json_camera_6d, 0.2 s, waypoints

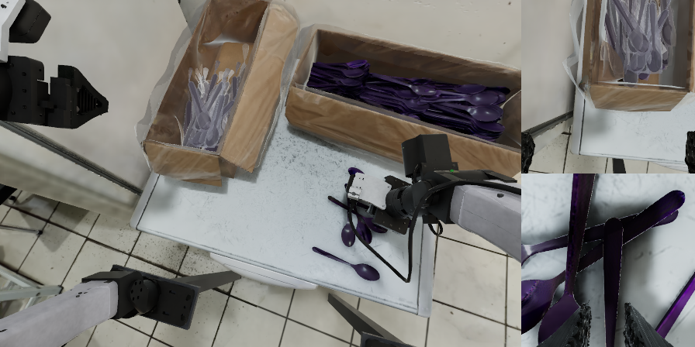R 259 80 562, -8 23 97, 40 -89 24, 23. L -262 -99 337, 18 -12 98, 98 14 -16, 94. Camera 613, -11 -34 -93
{"right": {"position": [0.259, 0.080, 0.562], "rotation": [-0.915, -0.403, 0.021, 0.396, -0.887, 0.240], "gripper": 0.023}, "left": {"position": [-0.262, -0.099, 0.337], "rotation": [0.118, -0.982, -0.146, 0.977, 0.141, -0.159], "gripper": 0.094}}

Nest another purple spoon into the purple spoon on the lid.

{"right": {"position": [0.260, 0.078, 0.572], "rotation": [-0.909, -0.415, 0.038, 0.410, -0.873, 0.263], "gripper": 0.022}, "left": {"position": [-0.262, -0.099, 0.337], "rotation": [0.117, -0.982, -0.146, 0.977, 0.141, -0.159], "gripper": 0.094}}
